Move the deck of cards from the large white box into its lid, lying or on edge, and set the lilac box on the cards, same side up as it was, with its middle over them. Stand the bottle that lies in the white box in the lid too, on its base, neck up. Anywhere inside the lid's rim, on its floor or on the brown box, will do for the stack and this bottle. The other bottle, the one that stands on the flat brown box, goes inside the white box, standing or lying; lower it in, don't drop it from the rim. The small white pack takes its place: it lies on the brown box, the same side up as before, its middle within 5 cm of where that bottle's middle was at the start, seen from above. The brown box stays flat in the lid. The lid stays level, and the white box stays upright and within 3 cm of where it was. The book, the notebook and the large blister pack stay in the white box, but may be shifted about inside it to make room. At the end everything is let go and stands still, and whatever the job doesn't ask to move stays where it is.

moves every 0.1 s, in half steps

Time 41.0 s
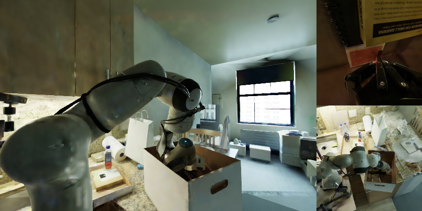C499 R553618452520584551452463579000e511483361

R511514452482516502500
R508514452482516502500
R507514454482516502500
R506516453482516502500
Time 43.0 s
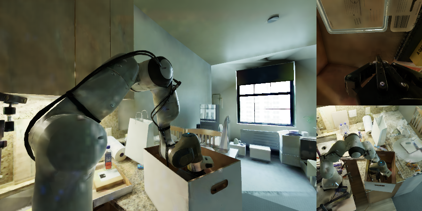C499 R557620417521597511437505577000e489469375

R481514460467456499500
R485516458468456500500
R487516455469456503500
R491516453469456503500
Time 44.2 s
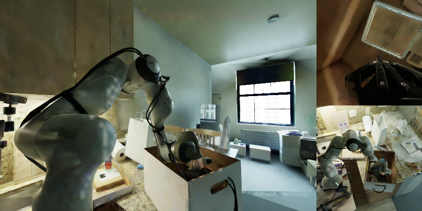C499 R556619401519597484413524544000e478467382

R502522497493482503500
R503522495493484503500
R502522497494486501500
R504518501496492499500
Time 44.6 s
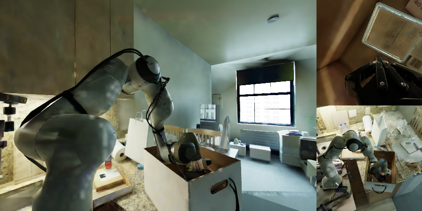C499 R555621400518597483411524538000e478468382

R507512505
R508506510
R508500510
R505498506
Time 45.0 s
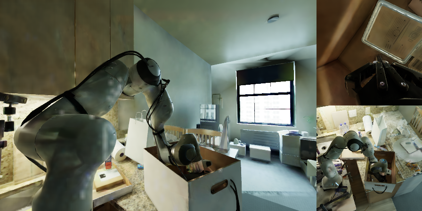C499 R556622401519597482410524536000e479470383

R503496502
hold
hold
hold
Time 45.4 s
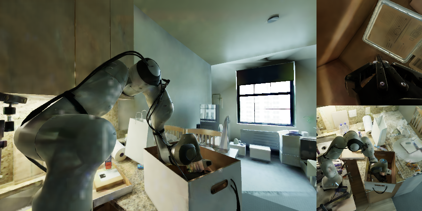C499 R556622401520596482410525536000e479470384

hold
R496500499
R496500499
R496500499
R497500498
R497500498
R497500498
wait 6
R499478512511508502500
R497460522521516505500
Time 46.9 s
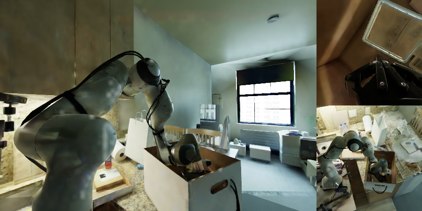C499 R557621401520597483411525538000e479470383

R494454547534530504500
R492452568544542506500
R491456581550550505500
R490464588550554505500
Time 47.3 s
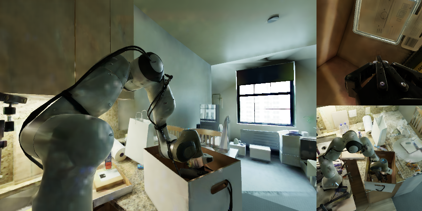C499 R556616411518598499421515559000e482466378

R491472594550556505500
R491476598552556506500
R490482607553552507500
R491484615553548507500
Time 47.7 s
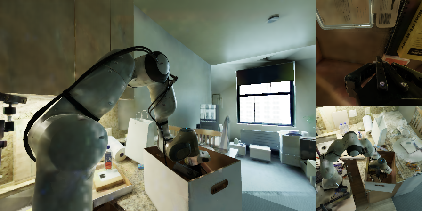C499 R553613425519596519439497579000e488465372

R491488620555536509500
R491496622555528509500
R488506620554512510500
R488514613554500510500
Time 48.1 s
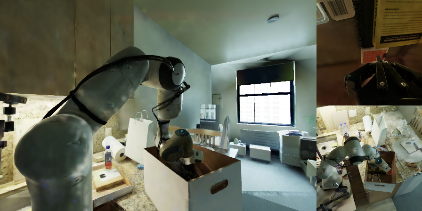C499 R547611442519589541449474582000e501470363

R492516604549490507500
R498514595544488503500
R504514578530492502500
R506512569520496499500
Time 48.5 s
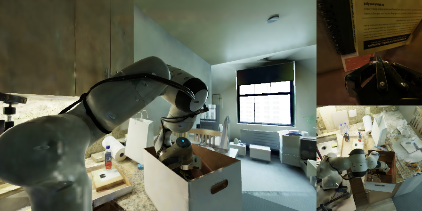C499 R543615452513582556446458573000e515483353

R511510554512498496500
R514508543509498497500
R518508530508498496500
R522512520505498496500
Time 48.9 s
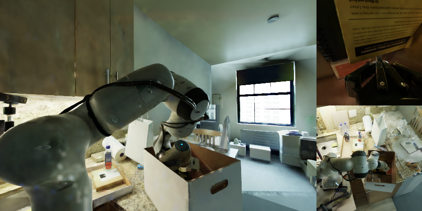C499 R541618456513580558446456572000e517489355

R526516515505498496500
R527518514505498496500
R527512514505498496500
R525506513505500496500
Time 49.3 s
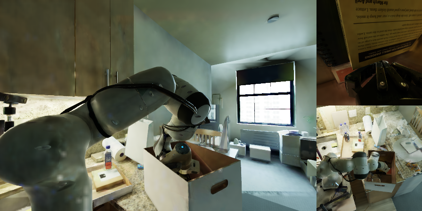C499 R541621456512580558446456572000e518491355

R524498514506500495500
R524494514506498495500
R524494514505498496500
R524494514505498496500
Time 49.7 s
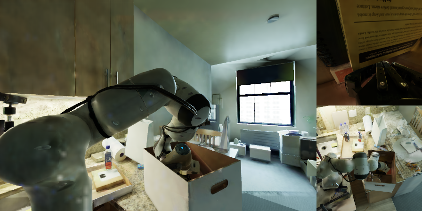C499 R542622457513580559445456571000e518492355

R522494510
R514496507
R505498503
hold
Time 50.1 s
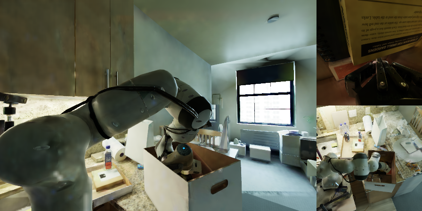C499 R545621458514579560445456571000e519494354

R496498499
R496498499
R496498499
R496498499
R496500499
R497500498
R497500498
R497500498
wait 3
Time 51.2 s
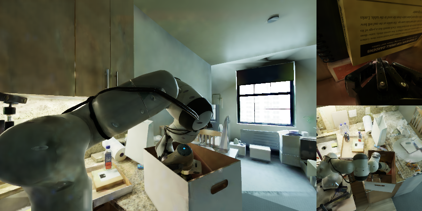C499 R545621458514578561445455570000e519494354

hold
R504496491496502499500
R510494485493504500500
R515494479488506499500
R516494472486506500500
R518492471486510500500
R518492466486510500500
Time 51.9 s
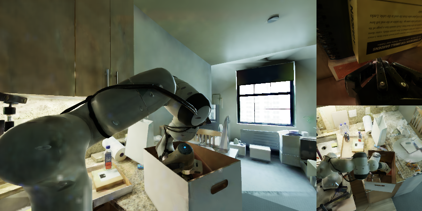C499 R546622456514581558444459572000e517492355

R517494465484512501500
R512498462484512501500
R509496470487512501500
R505494479492510502500
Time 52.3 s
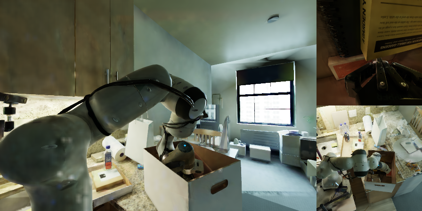C499 R548622453516583553445463575000e515488358

R503492485493510503500
R504492488495510504500
R504492488496508502500
R505492489496508502500
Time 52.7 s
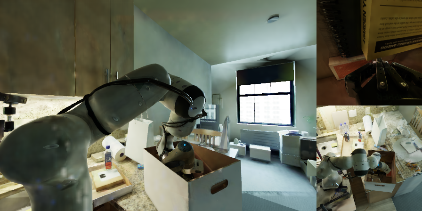C499 R548622452516584552447463576000e514487359

R503492492496506502500
R501492496
R499494497
hold
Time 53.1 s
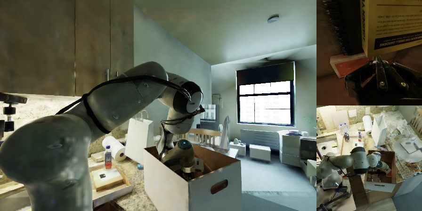C499 R548621451517585550449464578000e513485360

hold
R499504502
R499504502
R501504503
R501504503
R501504503
R501504503
R501504503
R501504503
R501504503
R501504503
R501502503
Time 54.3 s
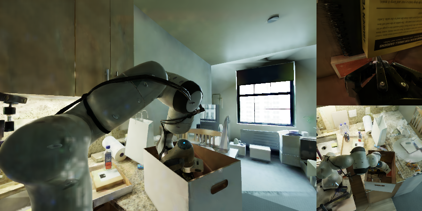C499 R548621450517585550449464578000e512485360

R502502504
R502500504
R504500505
R504500505
R512498496498502496500
R518496488493502495500
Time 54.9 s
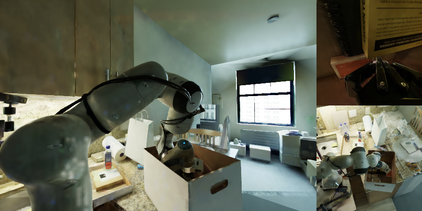C499 R548621451517585550449464578000e512485360

R522496479489502495500
R523496470485504494500
R521492466483502493500
R521488463480502494500
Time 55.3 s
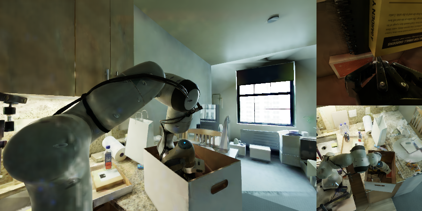C499 R551622448519587546450469581000e510484363

R521488459480502494500
R522488457482504495500
R521488456482504495500
R519488455483506496500
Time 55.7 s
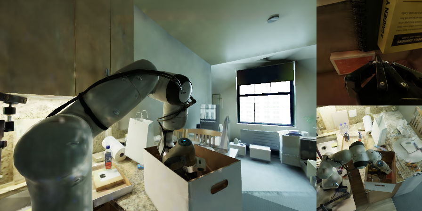C499 R554622443522590539449476583000e505480368

R518488452484508499500
R515488450484510499500
R515488447483510500500
R513488446483510500500
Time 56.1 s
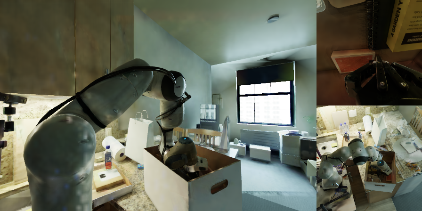C499 R556623438524592532451483586000e500478372

R509488445484508501500
R504488442484508501500
R499488438484500501500
R494488435482494502500
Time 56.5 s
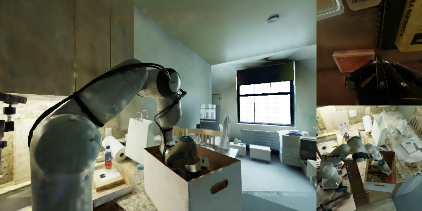C499 R558623434524593526452488587000e496476375

R489488432480486501500
R484488431479478502500
R483488430476472500500
R483488430474470499500
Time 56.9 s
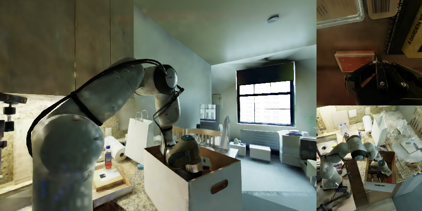C499 R557623427521595521445494583000e493474376

R484488428472468498500
R484490428471468497500
R485490429469468496500
R487490428468466497500
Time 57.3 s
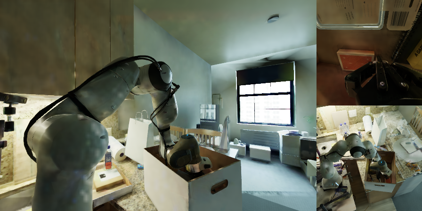C499 R557623421521597512433505574000e488472378

R488490426467466499500
R489492424466466501500
R492492424467466502500
R493492422467466502500
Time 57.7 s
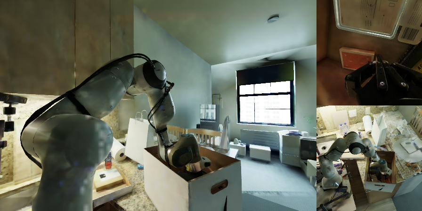C499 R556623415520598502422515561000e483471381

R496492422466466503500
R496492422466468503500
R497490423464468502500
R501490428464470502500
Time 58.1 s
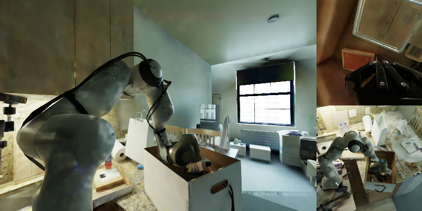C499 R555623406518598490414521546000e480470383

R503490446473478501500
R504490466482486498500
R506490477489490498500
R505490482492492497500
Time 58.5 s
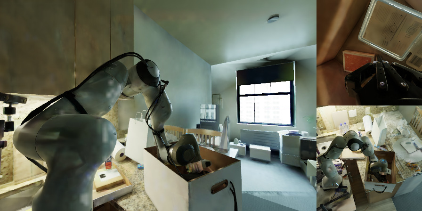C499 R555623403518597485411523539000e478471385

R505490482494494498500
R505490482494496498500
R506490485494496498500
R506490492
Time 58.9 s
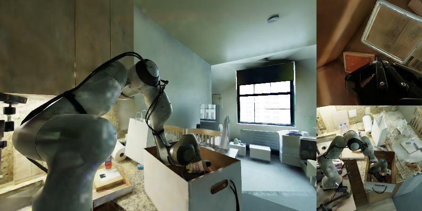C499 R556622400519597482410524537000e477471385

R503492499
R502494504
R499496504
hold
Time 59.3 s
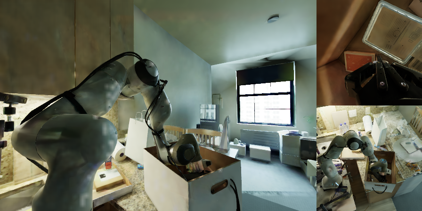C499 R556622400520596482410525536000e476470385

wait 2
R494480501504510498500
R488460499507520497500
R492454502515546493514
R493450503522568489510
R495460507526586487519
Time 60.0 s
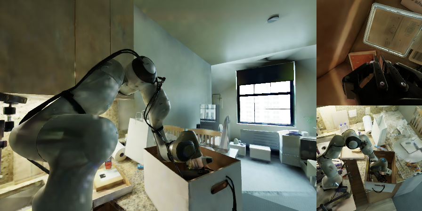C499 R557617400521596483421527555012e474468384

R497472508529596486508
R500482510530600484522
R505490511530602484513
R510496507530600484526
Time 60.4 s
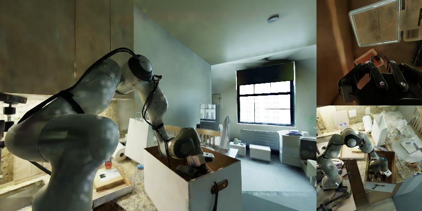C499 R558613402522597486459522588034e470467385

R515502503529598483515
R519508501526596484529
R524514500526594484516
R528518502524592483531
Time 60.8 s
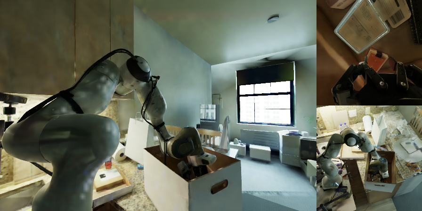C499 R559612401523597489506510599063e468468387

R531520504524590483519
R525518505516564487516
R518516505510540490500
R513514506506520495500
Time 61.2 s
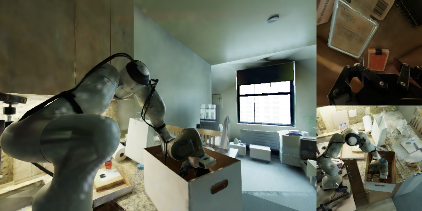C499 R561614401525596489534502594081e467471389

R510510507505512496500
R510508507504510498500
R508508506504510498500
R508508503501506498500
